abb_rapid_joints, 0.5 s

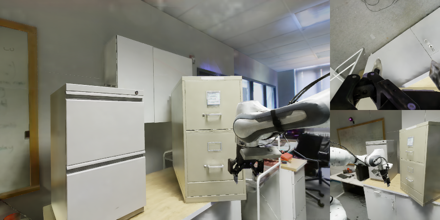R joints -14 -28 -5 -133 -7 113 18, 411 -166 250, 12 -10 -99, 57 82 -1, 72. Camera 43 514 555, 81 -58 2, -58 -81 -3
MoveAbsJ [-14.2,-28.1,-5.0,-133.2,-7.0,113.2,18.5], vmax, fine, tool0;
g_MoveTo 71.6;

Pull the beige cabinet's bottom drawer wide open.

MoveAbsJ [-20.1,-20.6,2.6,-128.5,-13.5,121.5,48.5], vmax, fine, tool0;
g_MoveTo 60.4;
